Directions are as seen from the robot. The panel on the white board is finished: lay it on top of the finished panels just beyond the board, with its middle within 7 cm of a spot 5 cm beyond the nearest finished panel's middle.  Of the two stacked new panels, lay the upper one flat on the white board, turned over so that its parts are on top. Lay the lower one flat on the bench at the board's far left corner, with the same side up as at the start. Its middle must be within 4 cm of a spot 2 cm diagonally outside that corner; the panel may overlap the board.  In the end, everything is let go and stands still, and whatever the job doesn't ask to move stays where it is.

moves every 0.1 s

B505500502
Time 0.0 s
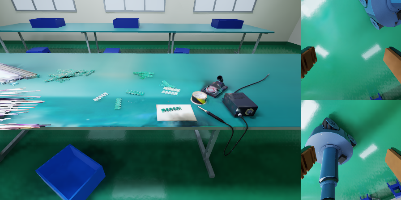C535 R623593249493595469568482429068 L378594251504596471577479439068 E500535

B510499501
B515499500
B518499500
B519499500
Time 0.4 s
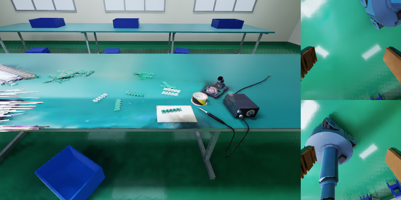C535 R623588249493595469569482429068 L377589251504596471577479440068 E500535

B519498500
B518498500
B518498500
B518498500
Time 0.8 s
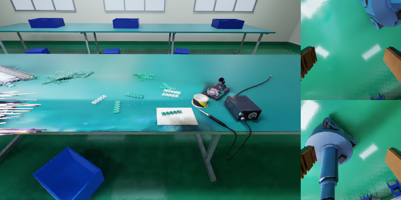C535 R626589251493595469570482430068 L381590250504596471578479441068 E500535

B519498500
B519498500
B519498500
B519498500
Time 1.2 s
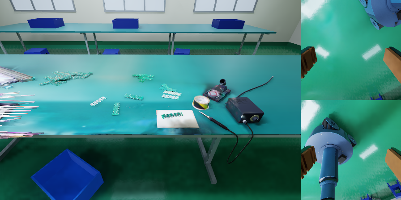C535 R622589250493595469568482429068 L376589253504596471577479439068 E500535

B518498500
B518498500
B518498500
B518498500
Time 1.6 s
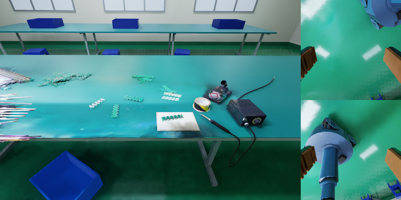C535 R625589254493595469569482429068 L379589256504596471577479440068 E500535

B519498500
B519498500
B519498500
B519498500
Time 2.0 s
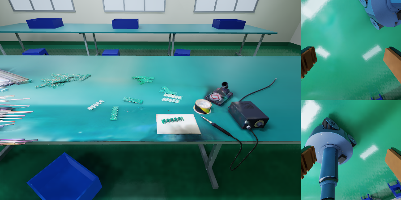C535 R622588248493595469569482429068 L376589250504596471577479440068 E500535

B518498500
B518498500
B518498500
B519498500
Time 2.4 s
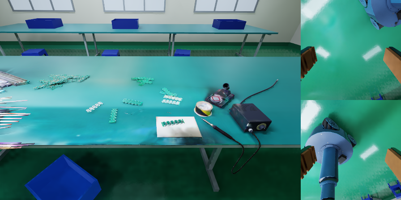C534 R623588250492595469568482429068 L377589254504596471576479439068 E500535

B519498500
B519498500
B519498500
B518498500
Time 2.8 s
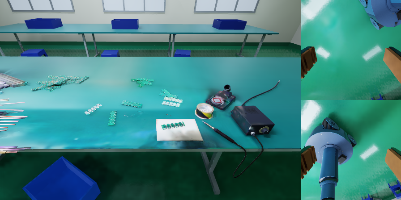C535 R620588251493595469569482430068 L374588252504596471577479440068 E500535

B518498500
B518498500
B519498500
B519498500
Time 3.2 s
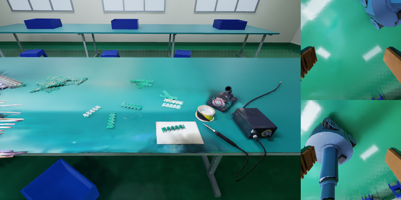C535 R624589249493595469569482430068 L379590249504596471577479440068 E500535

B519498500
B519498500
B518498500
B518498500
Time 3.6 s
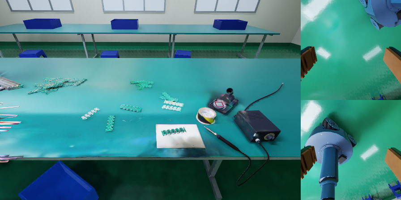C535 R623587251493595469569482430068 L378588251504596471577479440068 E500535

B518498500
B519498500
B519498500
B519498500
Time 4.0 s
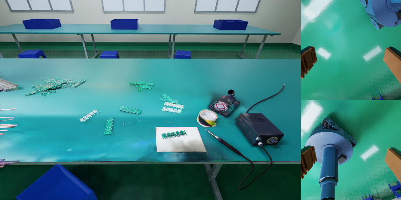C535 R622588248493595469569482429068 L377589251504596471577479440068 E500535

B519498500
B518498500
B518498500
B518498500
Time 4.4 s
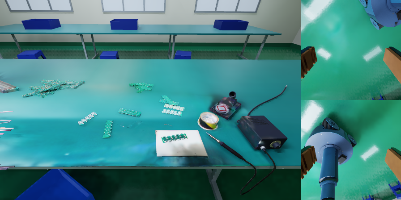C535 R622588249492595469568482429068 L376588252504596471576479439068 E500535

B518498500
B519498500
B519498500
B519498500
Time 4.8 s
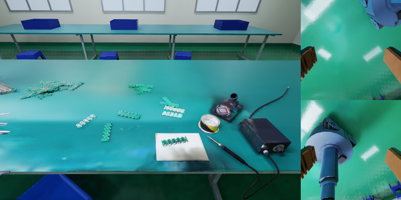C535 R623587250493595469569482430068 L378588251504596471577479440068 E500535

B519498500
B518498500
B518498500
B518498500
